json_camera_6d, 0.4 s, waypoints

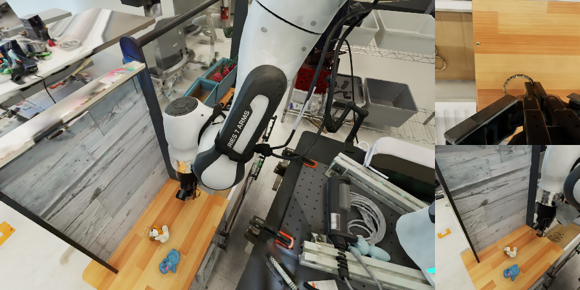R -80 158 682, -2 70 72, -38 66 -65, 7. Camera 807, 0 -67 -74
{"arm": {"position": [-0.080, 0.158, 0.682], "rotation": [0.924, 0.287, -0.253, -0.382, 0.659, -0.648], "gripper": 0.007}}

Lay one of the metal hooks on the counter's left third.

{"arm": {"position": [-0.182, 0.247, 0.594], "rotation": [0.903, 0.344, -0.257, -0.426, 0.647, -0.632], "gripper": 0.000}}
